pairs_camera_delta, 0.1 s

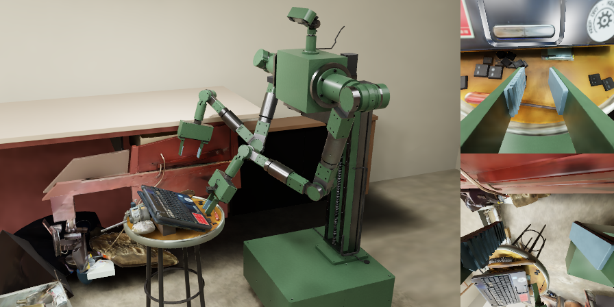R -192 1 2278, -26 94 23, 89 14 43, 86. L -93 227 1974, -53 83 17, -34 -39 86, 31. Camera 909, 0 -94 -34

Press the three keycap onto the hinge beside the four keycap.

R: position x=+0 y=+0 z=+0 rotation rx=+0.0 ry=-0.1 rz=+0.0 | L: position x=+2 y=-4 z=+2 rotation rx=+0.1 ry=-0.1 rz=-0.5 grip=-1
